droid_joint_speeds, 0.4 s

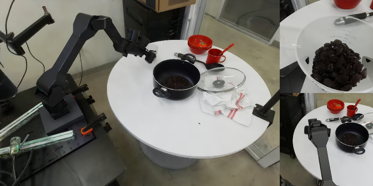R joints 21 150 87 30 17 12, 585 171 86, 85 1 -53, 0 -100 -2, 71. Camera 67 -490 652, 36 56 -74, 82 -57 -4

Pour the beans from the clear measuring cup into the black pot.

[-0.26, -0.48, -0.25, 0.00, -0.32, 0.39, 0.40]
